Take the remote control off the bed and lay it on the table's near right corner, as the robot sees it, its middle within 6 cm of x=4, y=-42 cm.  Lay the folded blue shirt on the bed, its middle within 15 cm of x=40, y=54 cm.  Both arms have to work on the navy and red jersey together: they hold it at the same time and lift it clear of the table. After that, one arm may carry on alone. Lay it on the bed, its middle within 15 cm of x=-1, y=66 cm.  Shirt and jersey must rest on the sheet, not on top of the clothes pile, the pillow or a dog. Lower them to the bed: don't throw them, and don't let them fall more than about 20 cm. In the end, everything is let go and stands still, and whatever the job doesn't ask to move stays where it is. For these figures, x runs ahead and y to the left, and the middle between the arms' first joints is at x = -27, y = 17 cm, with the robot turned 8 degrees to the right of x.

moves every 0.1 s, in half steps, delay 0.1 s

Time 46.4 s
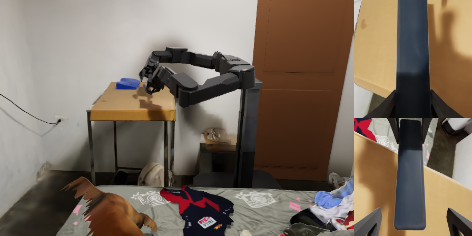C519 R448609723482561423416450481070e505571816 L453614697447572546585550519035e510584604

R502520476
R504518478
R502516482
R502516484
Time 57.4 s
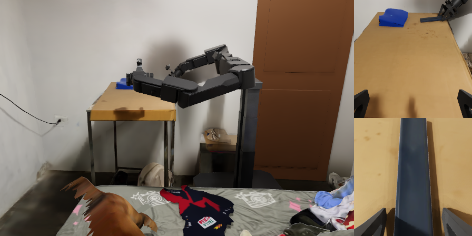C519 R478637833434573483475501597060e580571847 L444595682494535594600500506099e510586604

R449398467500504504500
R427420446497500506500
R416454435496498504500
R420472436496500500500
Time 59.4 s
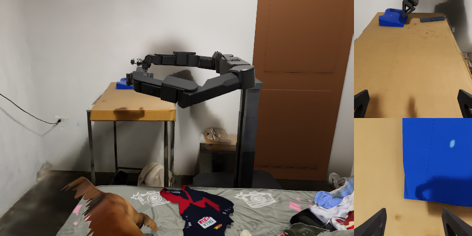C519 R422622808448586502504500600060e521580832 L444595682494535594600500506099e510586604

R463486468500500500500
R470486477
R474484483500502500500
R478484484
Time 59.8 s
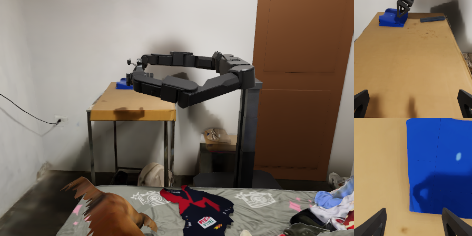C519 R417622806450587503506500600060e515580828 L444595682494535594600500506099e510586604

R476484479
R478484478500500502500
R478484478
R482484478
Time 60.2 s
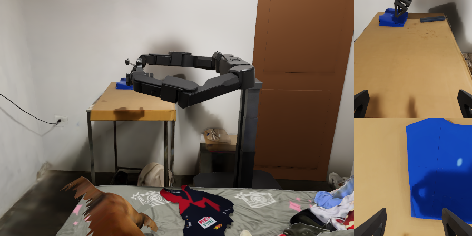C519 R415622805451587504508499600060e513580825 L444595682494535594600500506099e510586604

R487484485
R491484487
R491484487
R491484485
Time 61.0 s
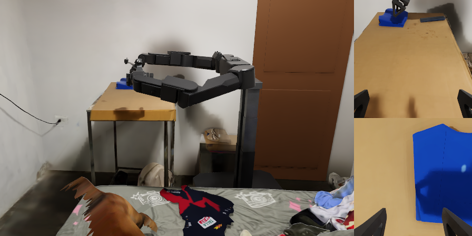C519 R413620803450586504507500600060e511579824 L444595682494535594600500506099e510586604

hold
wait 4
R487512505498498496485
R477526508499496492485
R470544515499500488493
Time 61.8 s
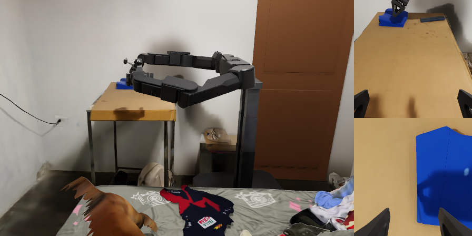C519 R411621803451587503504499600048e510579823 L444595682494535594600500506099e510586604

R472550517499500488500
R478550520497502490500
R492538517497504492500
R503542514499504494500
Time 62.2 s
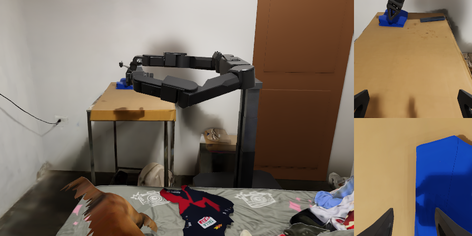C519 R405626804455589502502499600044e504580817 L444595682494535594600500506099e510586604

R505544507
R506546503499500494500
R506542501497500494500
R504536500
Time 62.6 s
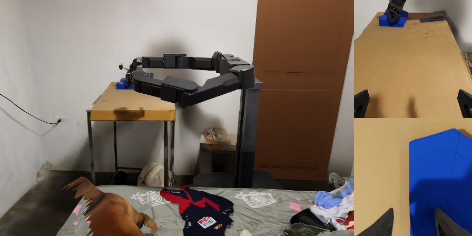C519 R405630806456590502503499600044e503581816 L444595682494535594600500506099e510586604

R504536500
R504536500
R506538501
R508538499
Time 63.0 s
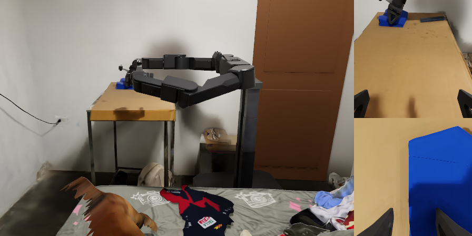C519 R404632806456590502503499600044e503582815 L444595682494535594600500506099e510586604

R510536499499502494500
R510536499499502494500
R510534499499500494500
R510536499499500494500
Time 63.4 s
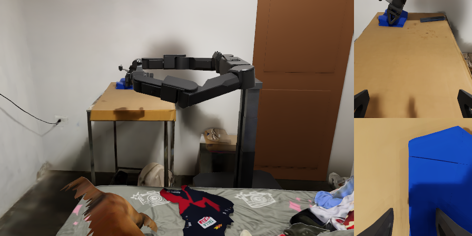C519 R404632806455589502503499600044e503582815 L444595682494535594600500506099e510586604

R510534499499500494500
R510532499499500494500
R510530499499500494500
R510530499499500494500
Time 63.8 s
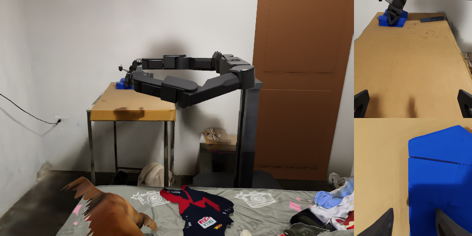C519 R404633806455589502503499600044e503582815 L444595682494535594600500506099e510586604

R508528499499500494500
R508526499
R508526499
R508524499
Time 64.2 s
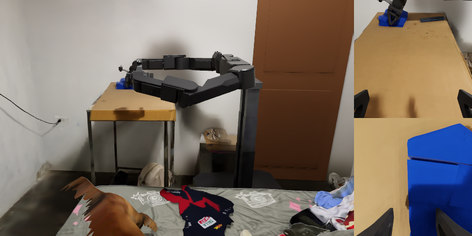C519 R404633806455590502503499600044e503583815 L444595682494535594600500506099e510586604

R508524499
R508524501
R508524499
R508524501
R508524499
R508524501
R508524499
R508522501
R508522499
R508522501498500496460
R508522499498500496460
R509522495498498496471
R508520499500500496479
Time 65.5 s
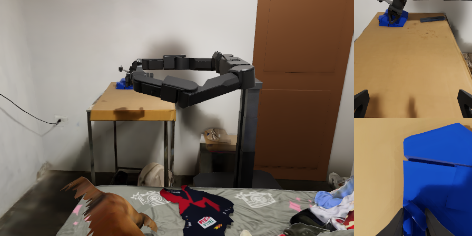C519 R404634807456590502503500600021e503583815 L444595682494535594600500506099e510586604

R508520499500500496480
R508520499500500496480
R508518499
R508518499
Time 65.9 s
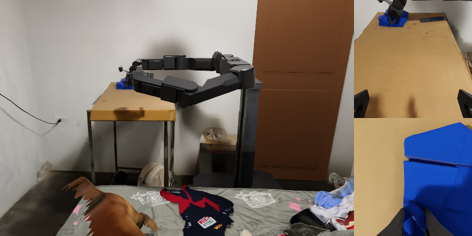C519 R404634806456590502504500600021e503583815 L444595682494535594600500506099e510586604

R508518499
R508518499
R508518499
R508518499
R508518499
R508518499
R508518499
R508518499
R508518499
R508518499
R508518501
R510490497498492496490
R513462493498488498490
R512416497496484502484
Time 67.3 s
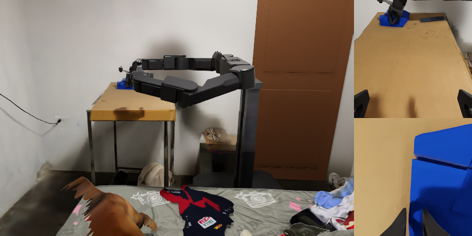C519 R405634805458591500500500600014e503582815 L444595682494535594600500506099e510586604

R508370497495480510491
R502340502494482516492
R500500500500500500492
R500500500500500500492
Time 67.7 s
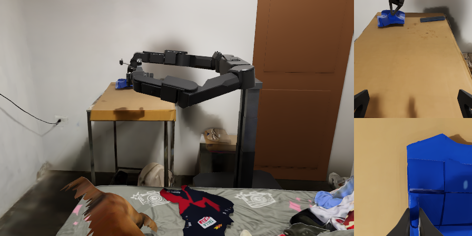C519 R407619803458591493488502599009e505577818 L444595682494535594600500506099e510586604

R513508495503492492492
R492454499499498508492
R492456501497500508492
R494466501497500508492
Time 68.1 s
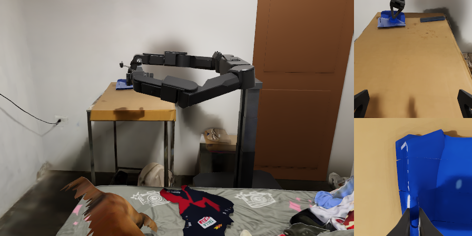C519 R409625802463593494486501599009e505578817 L444595682494535594600500506099e510586604

R492466501497500508492
R494466503499500506492
R494470503
R496482502
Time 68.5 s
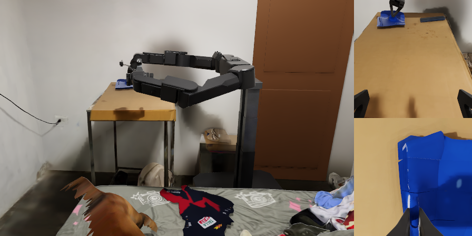C519 R409622802461592493486501599009e505577817 L444595682494535594600500506099e510586604

R500492502
R495486510497506506492
R488476515497510514492
R499434508495496512492
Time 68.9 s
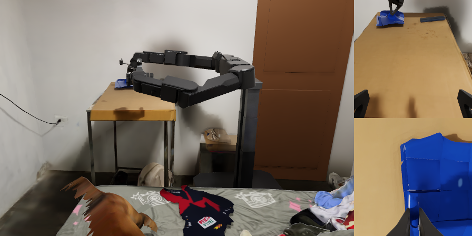C519 R407619802458590493488502599009e506576818 L444595682494535594600500506099e510586604

R514398499495482506492
R514376483493476509492
R517386470493470511492
R526420464493468507492
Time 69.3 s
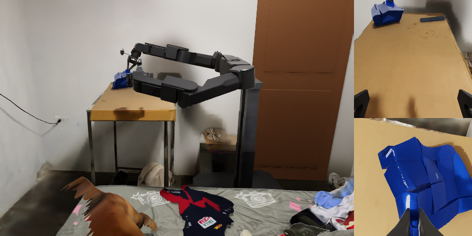C519 R409601798455588483472505596009e508571819 L444595682494535594600500506099e510586604

R530436459491468507492
R531452453493468509492
R532460447493468509492e515482510
R524476464495478506492e512478505
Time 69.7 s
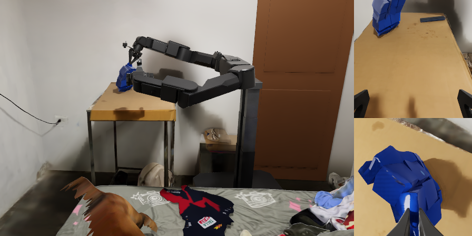C519 R415589788457584466450509586009e510568821 L444595682494535594600500506100e510586604

R523486470502480504492
R531494455498472504492
R524498464498478502492
R524502458498478502492
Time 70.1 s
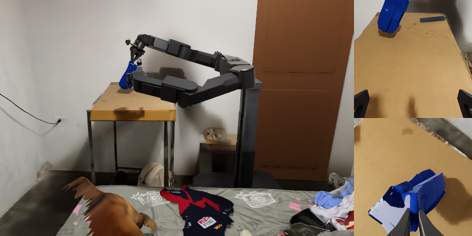C519 R420584779461581457435509575009e511565821 L444595682494535594600500506100e510586604

R530498445496472504492e502490498
R525504452496478504492e502486498
R524510460502478502492
R531502449498472504492
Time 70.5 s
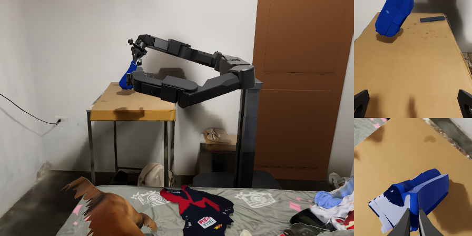C519 R425583769467578447422509562009e511564821 L444595682494535594600500506100e510586604

R523502456498478504492
R525508448498476502492
R529508433496470504492
R525512436496474502492e486490482
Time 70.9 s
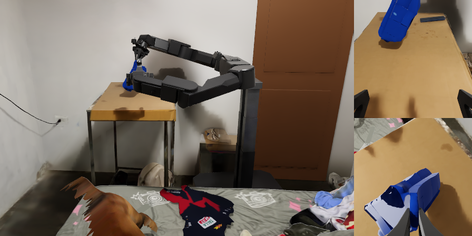C519 R430582762473576441413507549009e511564820 L444595682494535594600500506100e510586604

R527512434496472500492e484488480
R530514441502470502492
R522504446498476504492
R524506438498474504492
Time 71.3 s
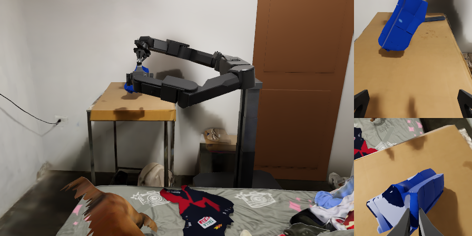C519 R435582751483573434405506531009e508563817 L444595682494535594600500506100e510586604

R531506433494470503492
R526510442496476500492
R526512442498476500492e479496472
R526508444496474502492e481494472
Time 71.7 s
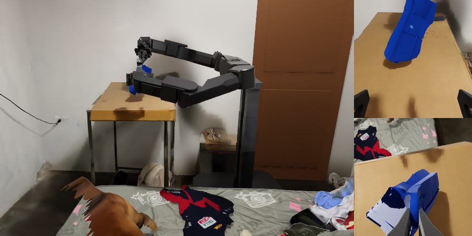C519 R440581741492570429401503514009e505563813 L444595682494535594600500506100e510586604

R523512448500476502492
R514506463498486500492
R511508473498490500492
R511510475498488500492
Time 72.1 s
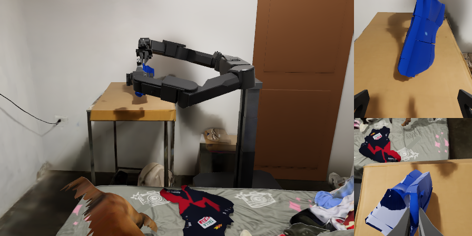C519 R444581733500568427400501500009e502563809 L444595682494535594600500506100e510586604

R511510471500488500492e488492479
R511510469500488498492e488490479
R506512482502492498492
R502502484500494500492
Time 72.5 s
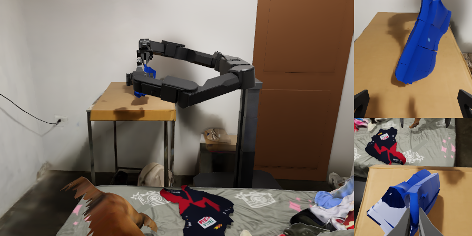C519 R447582728506568427400500492009e500562807 L444595682494535594600500506100e510586604

R504500482500494500492
R504502480498494500492
R504502482498494500492
R501506490e497492490
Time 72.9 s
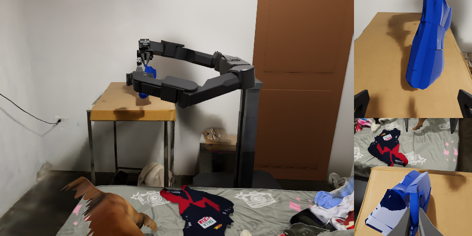C519 R448582726509567426401499487009e499562805 L444595682494535594600500506100e510586604

R499508494e499492492
R498506498
R498502498
hold
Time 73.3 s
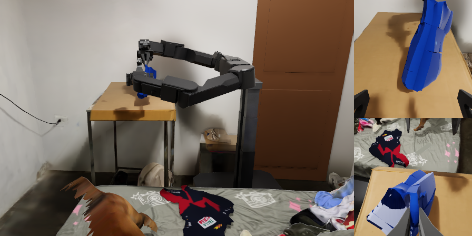C519 R448582725509566426401499487009e499561804 L444595682494535594600500506100e510586604

hold
hold
R498498496
hold
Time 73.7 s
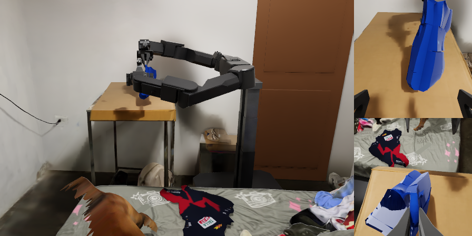C519 R448582725510567426401499487009e499561804 L444595682494535594600500506100e510586604

hold
hold
hold
hold
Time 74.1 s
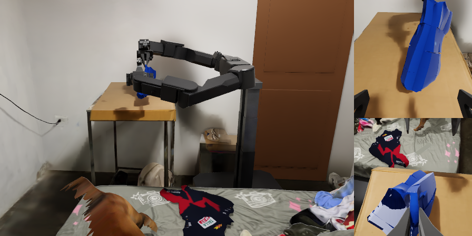C519 R448582724510567426401499487009e499561804 L444595682494535594600500506100e510586604

hold
hold
hold
hold
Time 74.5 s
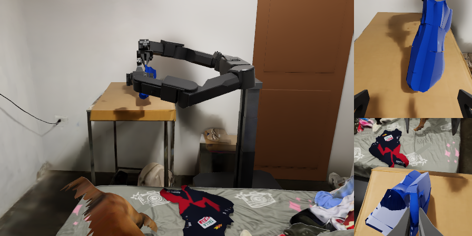C519 R448582725510567426401499487009e499561804 L444595682494535594600500506100e510586604

hold
hold
hold
hold
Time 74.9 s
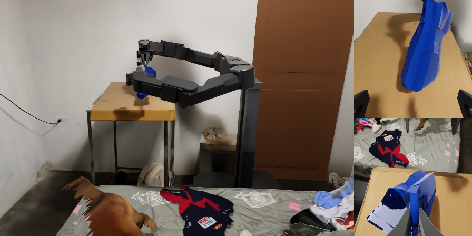C519 R448582725510567426401499487009e499561804 L444595682494535594600500506100e510586604

hold
hold
hold
hold
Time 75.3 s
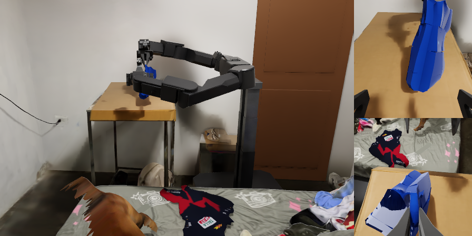C519 R448582725510567426401499487009e499561804 L444595682494535594600500506100e510586604

hold
hold
hold
hold
